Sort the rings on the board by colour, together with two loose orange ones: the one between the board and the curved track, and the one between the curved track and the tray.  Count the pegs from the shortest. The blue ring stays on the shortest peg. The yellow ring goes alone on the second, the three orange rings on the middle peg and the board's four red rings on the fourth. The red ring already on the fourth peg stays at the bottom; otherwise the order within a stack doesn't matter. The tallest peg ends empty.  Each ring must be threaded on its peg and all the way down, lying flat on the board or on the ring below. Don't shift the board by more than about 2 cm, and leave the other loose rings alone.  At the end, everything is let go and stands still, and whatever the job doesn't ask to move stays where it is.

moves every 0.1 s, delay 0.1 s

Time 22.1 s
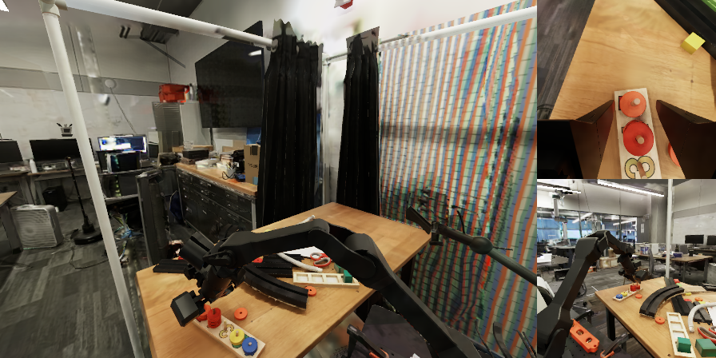C514 R452617377459584536565499576048

R497500501
hold
hold
hold
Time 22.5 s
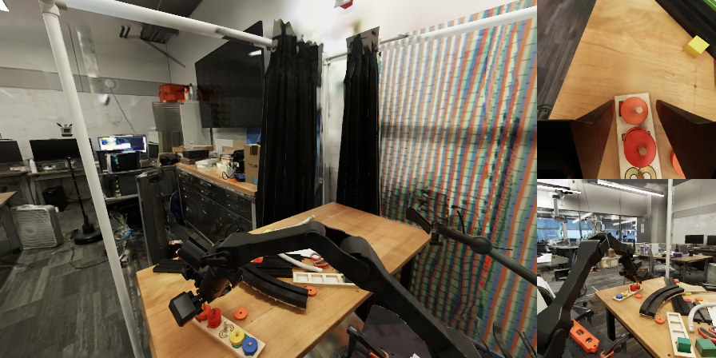C514 R451618378459584536564499577048

hold
R500503500
R501505500
R500508499
R500511499
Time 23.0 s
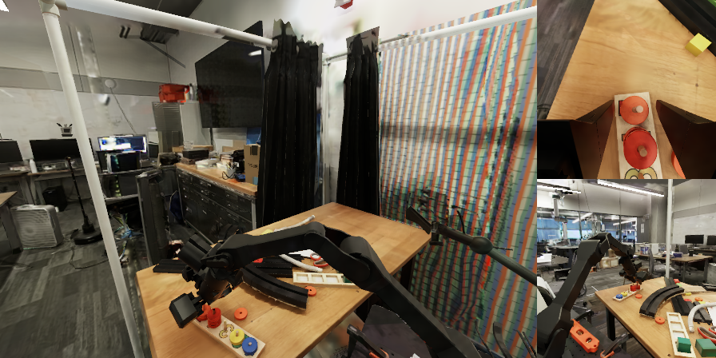C514 R451619377459584536564499577048

R500509500
R500508500
R500504500500500500481
R500501500500500500481
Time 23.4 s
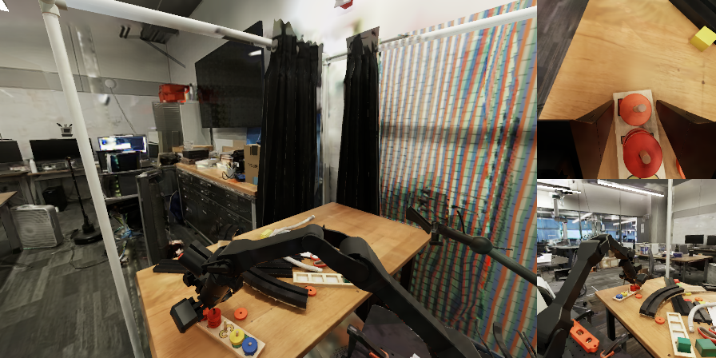C514 R451623377459584536564499577043

R500500500500500500492
hold
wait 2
R500497500500500500506
R500494500
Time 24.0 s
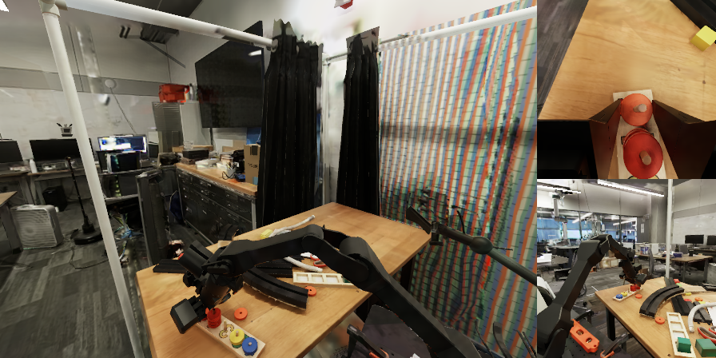C514 R451623377459584536564499577034

R500486500
R501481501
R501476501
R501475501
